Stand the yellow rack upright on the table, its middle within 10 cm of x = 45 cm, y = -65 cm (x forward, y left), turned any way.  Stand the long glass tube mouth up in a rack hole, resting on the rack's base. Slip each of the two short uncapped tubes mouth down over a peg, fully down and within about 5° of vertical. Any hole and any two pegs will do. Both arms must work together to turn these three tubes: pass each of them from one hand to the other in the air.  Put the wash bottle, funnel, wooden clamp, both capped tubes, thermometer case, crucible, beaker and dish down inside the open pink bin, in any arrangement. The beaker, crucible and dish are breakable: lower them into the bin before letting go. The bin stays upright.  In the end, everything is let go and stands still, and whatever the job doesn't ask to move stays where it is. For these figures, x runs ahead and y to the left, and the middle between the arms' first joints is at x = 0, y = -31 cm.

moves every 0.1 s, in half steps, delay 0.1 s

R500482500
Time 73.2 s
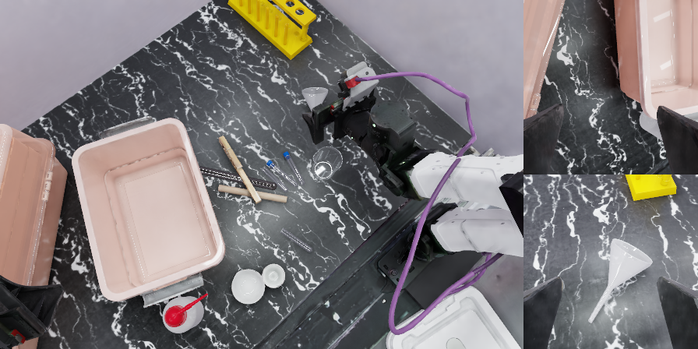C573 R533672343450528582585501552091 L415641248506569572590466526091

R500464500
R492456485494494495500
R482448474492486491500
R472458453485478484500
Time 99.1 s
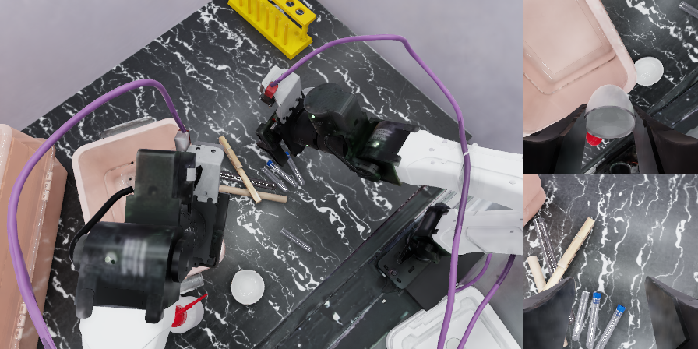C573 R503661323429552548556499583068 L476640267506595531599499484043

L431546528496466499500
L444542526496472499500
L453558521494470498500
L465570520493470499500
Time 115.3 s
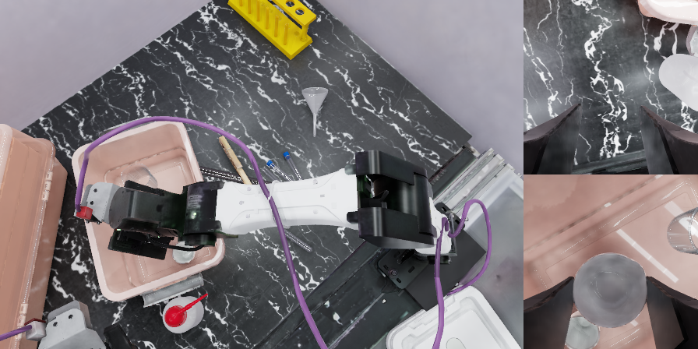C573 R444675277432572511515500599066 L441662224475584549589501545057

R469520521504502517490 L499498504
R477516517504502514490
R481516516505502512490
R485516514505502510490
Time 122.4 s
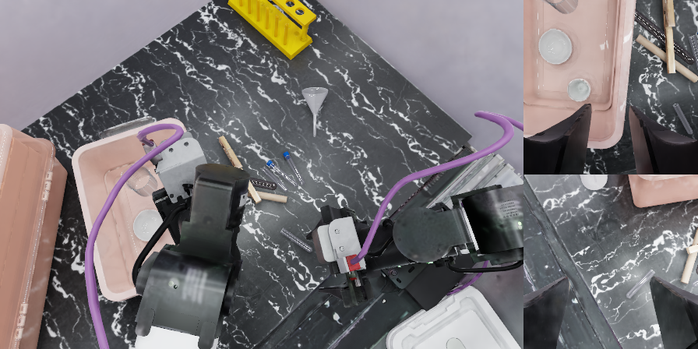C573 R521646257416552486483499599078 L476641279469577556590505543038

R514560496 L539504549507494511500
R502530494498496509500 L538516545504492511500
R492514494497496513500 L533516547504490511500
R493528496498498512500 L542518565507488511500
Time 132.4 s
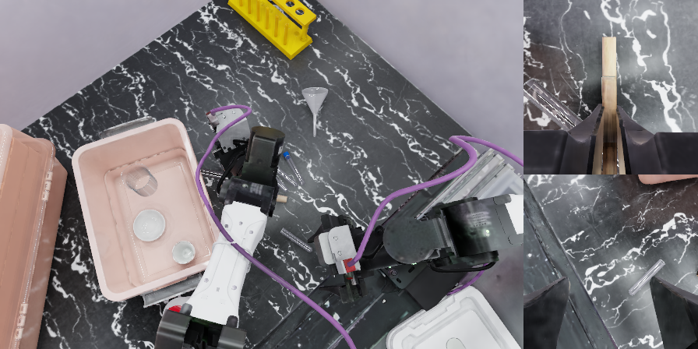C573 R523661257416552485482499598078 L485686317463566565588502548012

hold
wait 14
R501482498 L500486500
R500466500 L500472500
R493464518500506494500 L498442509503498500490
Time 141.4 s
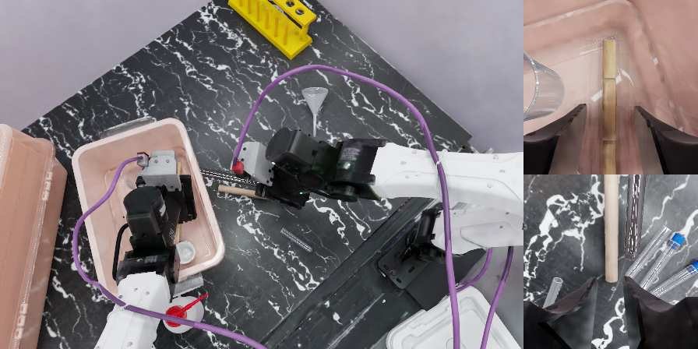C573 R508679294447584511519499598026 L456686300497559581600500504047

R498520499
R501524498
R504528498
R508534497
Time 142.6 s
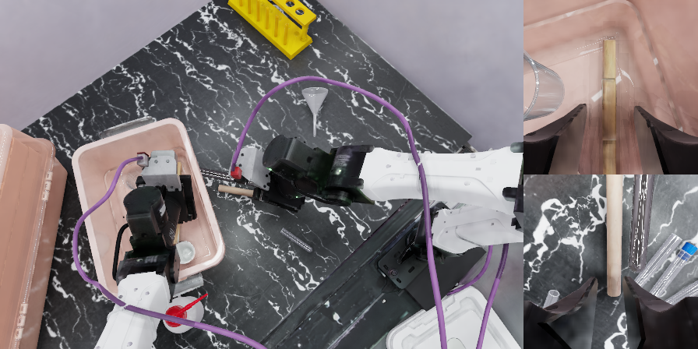C573 R507685294446584511518499598026 L456686300497559581600500504047

R508530499
R510532498
R511534499
R513532498
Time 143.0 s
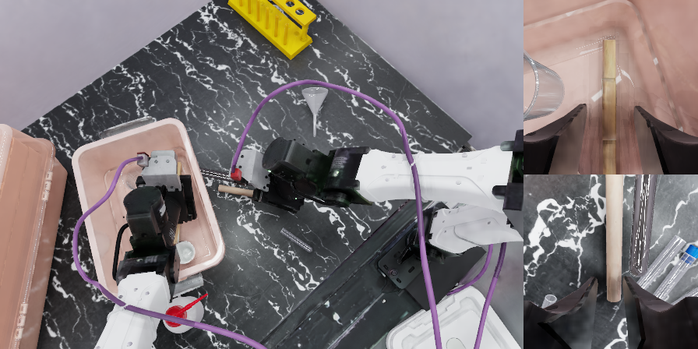C573 R506687294446584511518499598026 L456686300497559581600500504047

R511530499
R511530499
R511530499
R511532499
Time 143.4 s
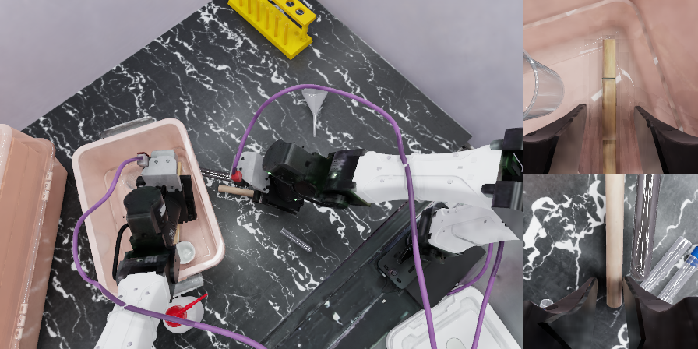C573 R507690294446584511518500598026 L456686300497559581600500504047

R511532499
R513532498
R518538497
R524542494500502494500
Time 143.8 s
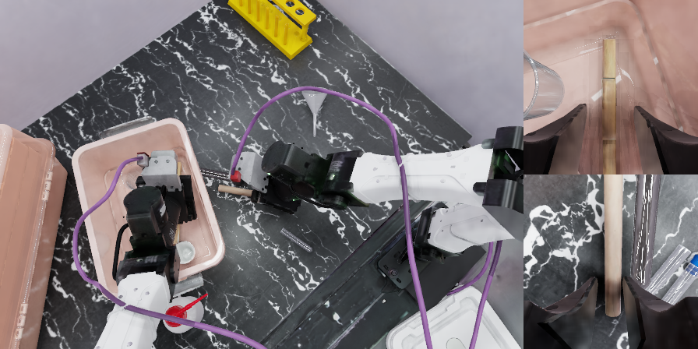C573 R505690295444582511518499598026 L456686300497559581600500504047

R500500500500500500500
R500500500500500500500
R504500498
hold
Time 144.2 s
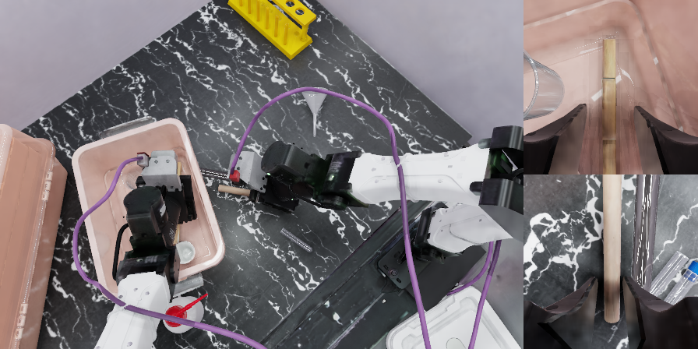C573 R504690295442581512519499598026 L456686300497559581600500504047

hold
R503500500500500500480
R503500500500500500480
R503500500500500500488
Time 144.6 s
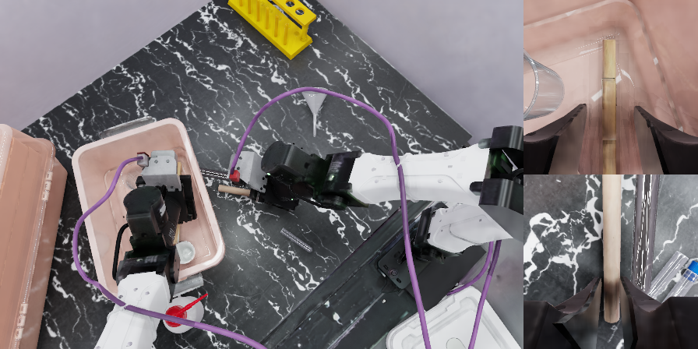C573 R504690295442581512519498598014 L456686300497559581600500504047

R503500500500500500493
R503500500500500500493
R503500500500500500493
R503492500
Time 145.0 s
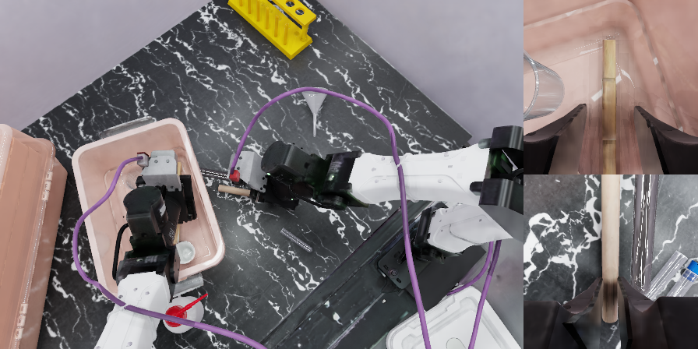C573 R504690295442581512519498598014 L456686300497559581600500504047

R503486500
R503478500
R503468500
R500470500
R493474502
R492480503
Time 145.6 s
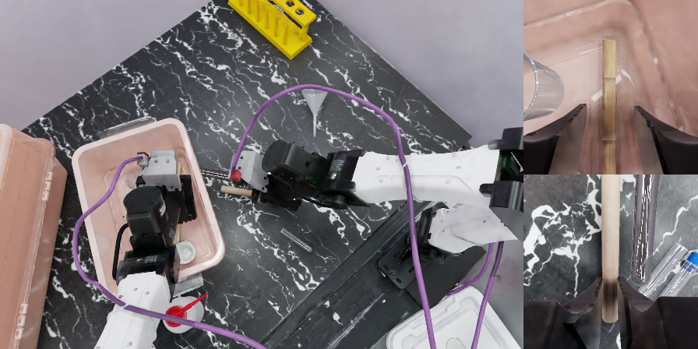C573 R505689295444582512519499598014 L456686300497559581600500504047

R490482505
R489482504
R488482505
R488482505502500507490
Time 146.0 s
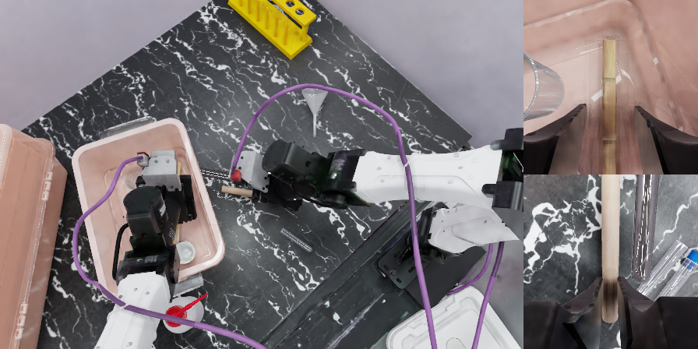C573 R505689294445583512519499598014 L456686300497559581600500504047

R489486504
R493490502
R496496502
hold
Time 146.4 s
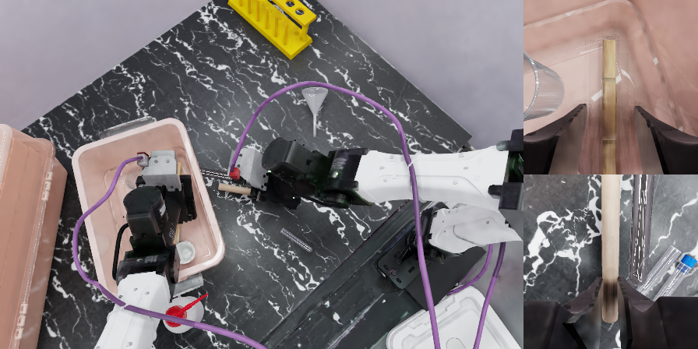C573 R504687295443581512519498598014 L456686300497559581600500504047

hold
L500482500
L500464500
R500484500 L500440487490500499500
R500470500 L501424472481500497500
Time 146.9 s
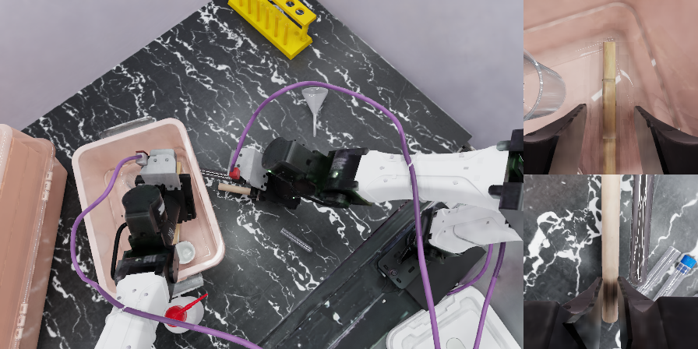C573 R504686295443581512519498598014 L456683300497559581600500504047

R498438509498506496490 L506420437465498494500
R498414514497510495490 L511430404454498492500
R499392526493524486490 L518442381448498493500
R511384533490534478490 L522450369450498494500
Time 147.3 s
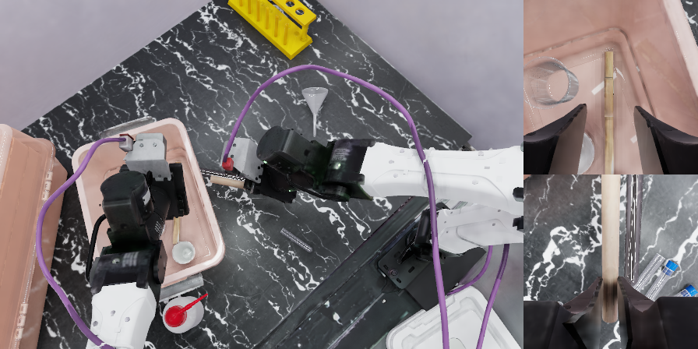C573 R499672297440579514521499598014 L456662295497565576600499504047

R518386534488546471490 L528450369460500495500
R525394532486552467490 L531444371470500498500
R516432519486552464490 L533454381479500500500
R508466506487550463490 L530466394483500501500
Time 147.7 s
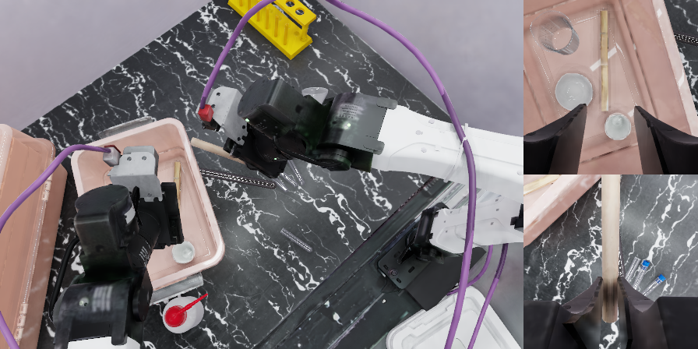C573 R494647302442579522537502593014 L458650280498572570600499504047

R498484499490546462490 L531486403485500503500
R506508492492534467490 L523518427480500502500
R491512489495532475490 L519540422476498500500
R476516488500532479490 L518546418473498501500
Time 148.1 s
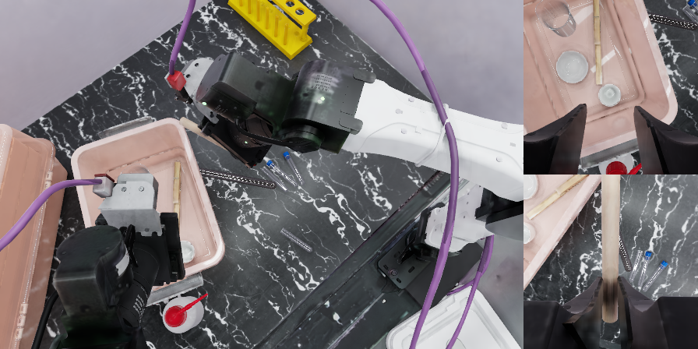C573 R489639303453584527553502585014 L462638268499570571600499502047

R449510486503534481490 L521544402473498501500
R457514489503528484490 L518536421477498502500
R459528489505528485490 L515534421477498502500
R464538487506532487490 L515544418475498502500
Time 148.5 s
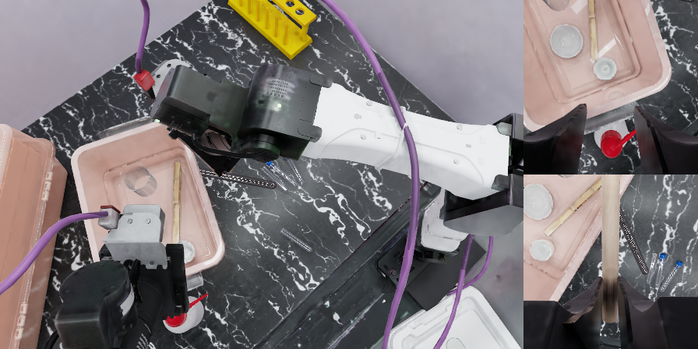C573 R480636299457585531562502579014 L465638257500573568600500500047

R443536480509534489490 L517554404470498501500
R453538481508526491490 L514550419473498501500
R461550478508530491490 L512546418473498501500
R474558478509536489490 L512550413470498501500
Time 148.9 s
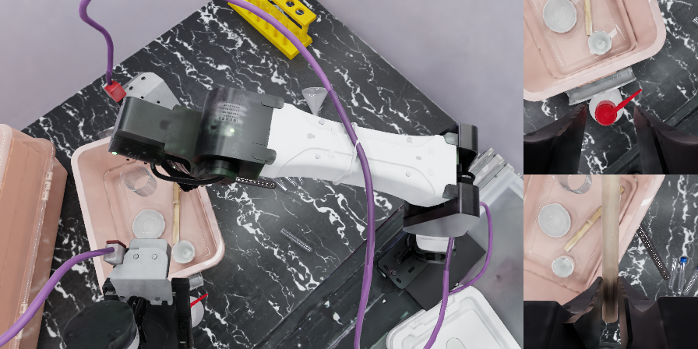C573 R470638294460584536570502572014 L467638246501576565600500499047

R461560472511540493490 L515556400467498501500
R465576467512542492490 L514560391469500502500
R479592469515544489490 L513566393472500502500
R493596478516546487490 L509574394472500502500
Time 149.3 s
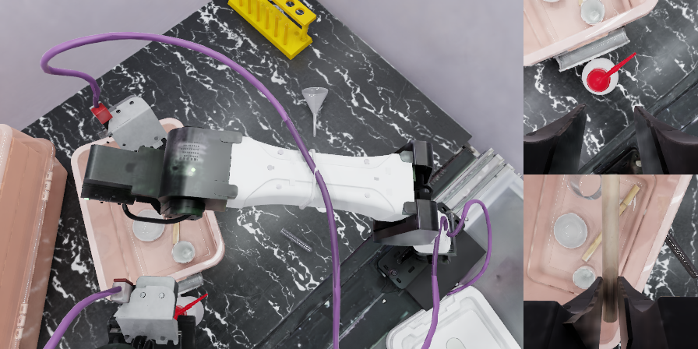C573 R462644287464583543579503561014 L469640233502579561600500497047

R495600496517540486490 L507584409476500503500
R494602508520532483490 L505592423479498503500
R494608519521524481490 L506598434483500501500
R500586521520518483490 L502578454485498503500
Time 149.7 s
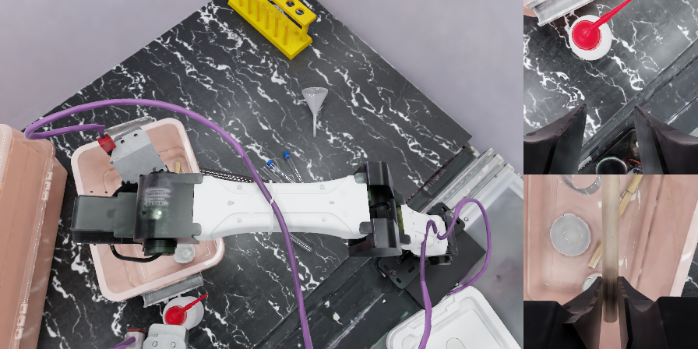C573 R459656283474583550588498548014 L471648220503581559600500494047

R503588521520512480490 L501570472490498502500
R502584520518506482490 L500566484490498502500
R499588520518504482490 L500570487493498502500
R502582520516502482490 L501556493496498502500
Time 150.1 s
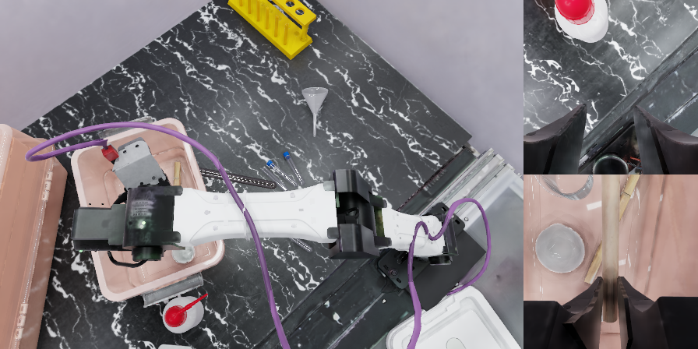C573 R457667285481582554590492543014 L471656214504581558600500493047

R506574518515502486490 L500538500
R510566516513502488490 L499528504493496502500
R514562515513502488490 L499524507493496502500
R518560516513502485490 L499526504490496502500
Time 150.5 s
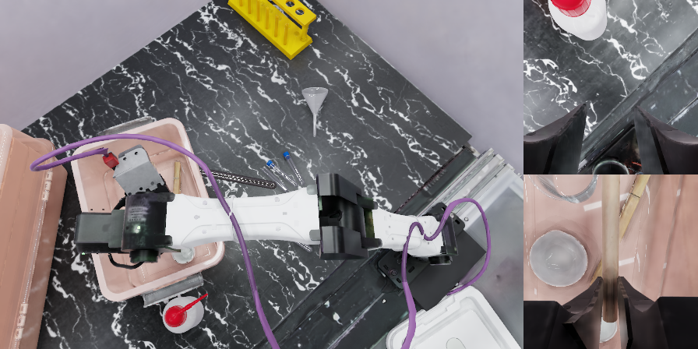C573 R455674285482582555590491543014 L472658213505580560600500493047

R520556514513502485490 L499526502490496502500
R523558517513502485490 L499528502490496502500
R527564515514502483490 L497526500490496502500
R527566515513502482490 L497518500493496502500
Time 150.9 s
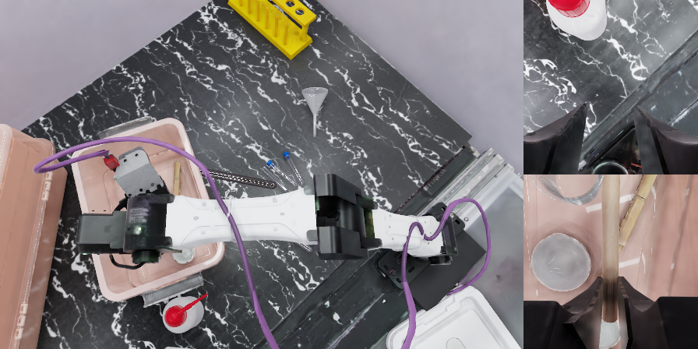C573 R454676285482582555590491543014 L472660214504581559600500493047

R525560514513502485490 L499506502
R522550514513502485490
R525550514511502483490
R525542514511502483490
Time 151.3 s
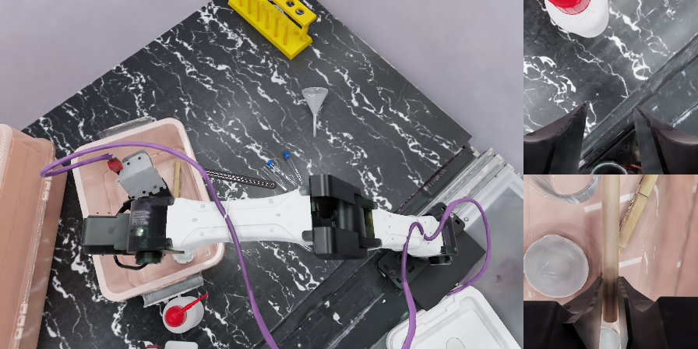C573 R454679285482582555590491543014 L471662214503582557600501495047

R525542514513502485490
R525542514511502483490
R528542513511502483490
R526538512510502485490
R522528508508500488490
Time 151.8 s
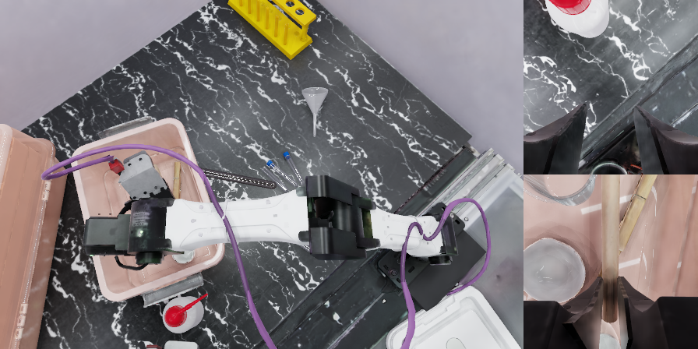C573 R456682286484581557590487542014 L471662214502582557600501495047

R510512503505500494490
hold
R501496498
hold
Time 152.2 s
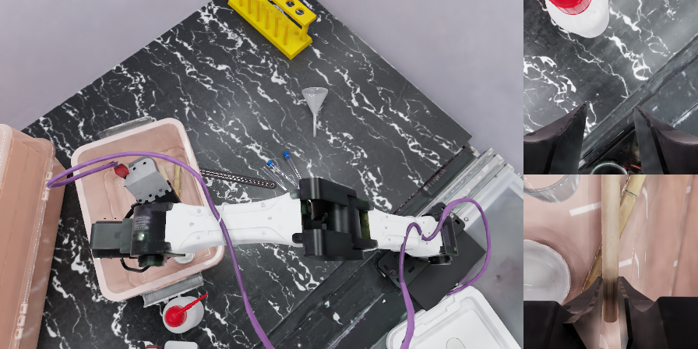C573 R458684287488579560589483542014 L471662214502582557600501495047

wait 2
R501498498498500499514
R501498498498500499514
R500498500500500500513
hold
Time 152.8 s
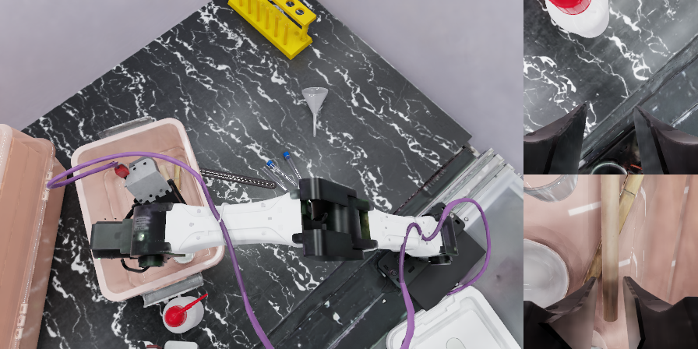C573 R458684287488579560589482542027 L471662214502582557600501495047

R496498499
R496498499
R496498499
R497498500
R497498500
R497498500
R497498500
R497498500
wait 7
R497478500 L500484500500500500511
R498460499 L500468500500500500511
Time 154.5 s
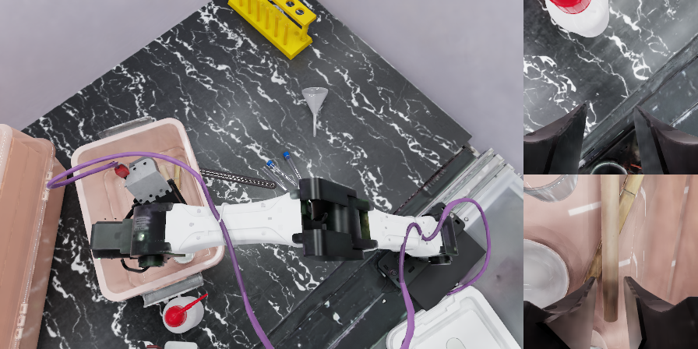C573 R458684287488579560589482542027 L471662214502582557600501495049

R487438512495494503500 L494454516503500500508
R479432527492490503500 L490446533506500500500
R481440534489486501500 L487456539506500500500
R494434532488484498500 L486466554502498501500
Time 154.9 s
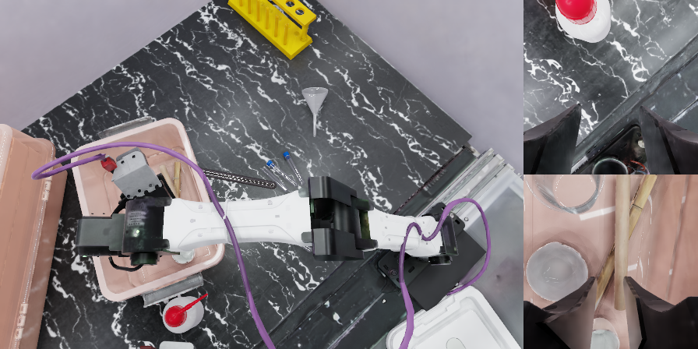C573 R453674287481578559589489544027 L471656216502581558600501495058

R512436526488482495500 L487466568502496501500
R524432515490478494500 L485464585504494501500
R523444504490480494500 L486468575507494501500
R530418499489482501517 L483468575510494501500
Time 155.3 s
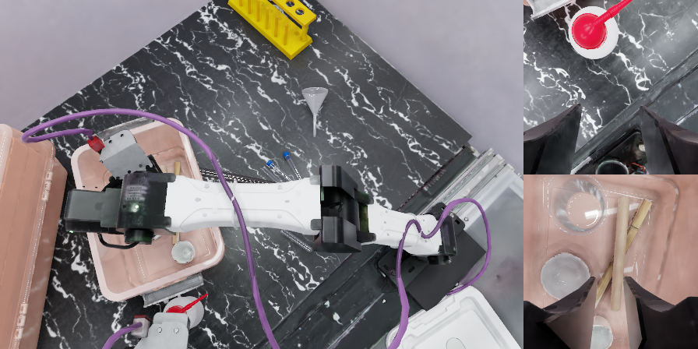C573 R452667292477580555586490549027 L469653223500584554600501498058

R540390500489484507517 L482464577508494499500
R550368500489484509512 L480458585508492499500
R548384502491488508500 L482464574508494499500
R563410506490488502500 L488488558508496499500
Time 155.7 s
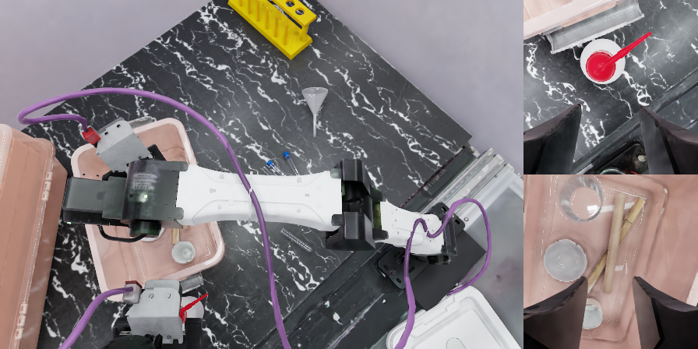C573 R454656291472581552583494555044 L467650232498585553600501501058

R576438512487486494500 L489504541508496499500
R592448515485484490500 L490506536511496499500
R572450514488488495500 L490510533508498499500
R577460518487488497500 L490512523506498500500
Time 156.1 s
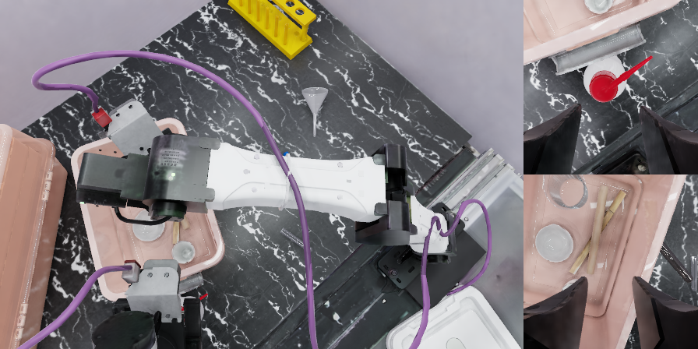C573 R463647293471583548581495558044 L467650237498584554600501502058

R582480520485488495500 L493508518
R596502527481486492500 L493504515
R571496524484488497500 L494502513
R560502519485488503500 L492504512
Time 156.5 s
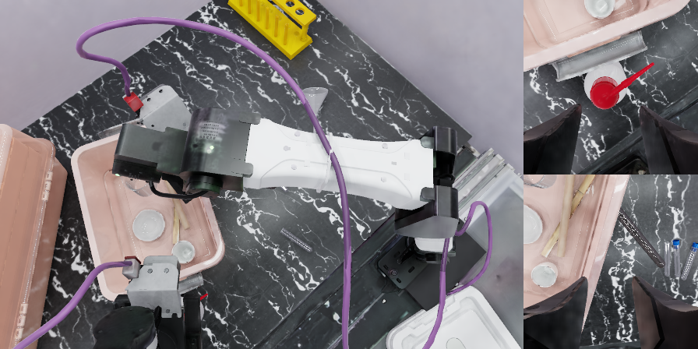C573 R477646297476587543579492560044 L466651238498584555600501502058

R556512511486488504500 L495504509
R570530510486486501500 L498504506
R556520511489490504500 L500502503
R551520514490490505500
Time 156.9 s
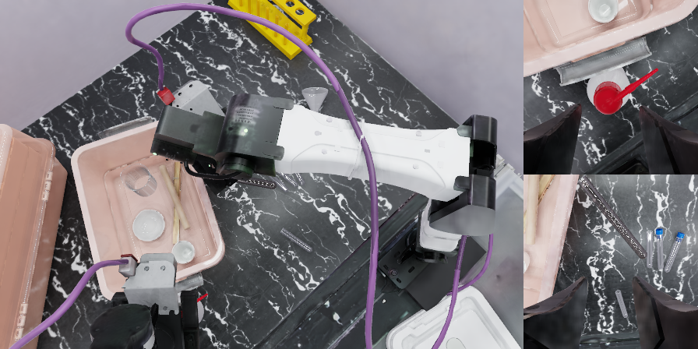C573 R487651300478590538578492563044 L465651240497583556600501503058

R548526512491488508500
R561542512490488505500
R549532510492490506500
R545528512495490509500
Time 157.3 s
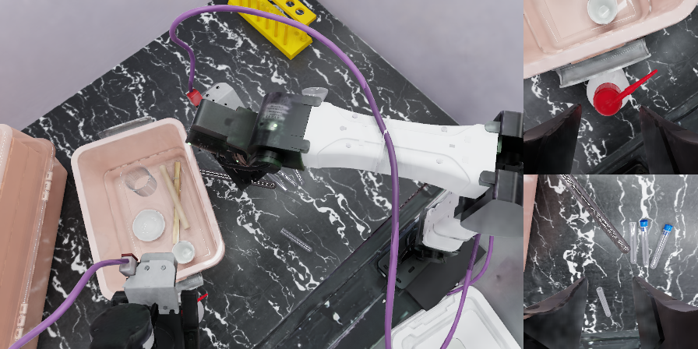C573 R497658302480592535576492564044 L466651240498583556600501502058

R542532512495488512500
R558544512495488509500
R548534512495490509500
R541532511498490512500
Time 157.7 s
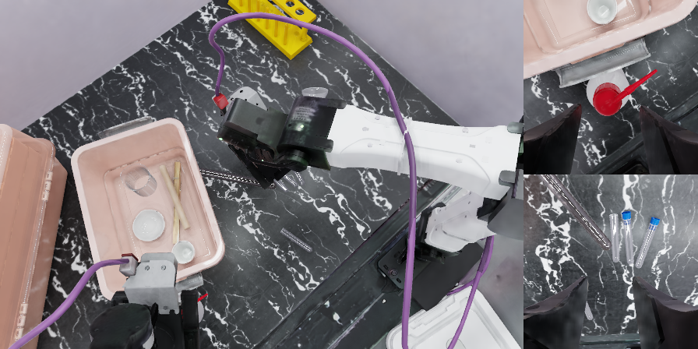C573 R507665304480592533575492565044 L466651240498583556600501502058

R533532510498490514500
R538536508497490513500
R535532509497490513500
R520520507497490513500
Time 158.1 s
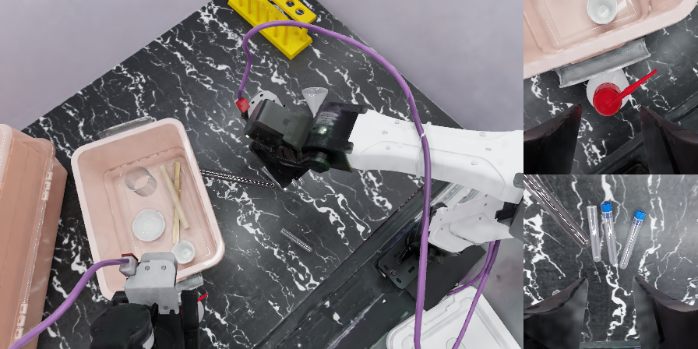C573 R514671306479592533574493566044 L466651240498583556600501502058

R512518502498490512500
R506518500498492512500
R505520497498492512500
R507520495498494509500
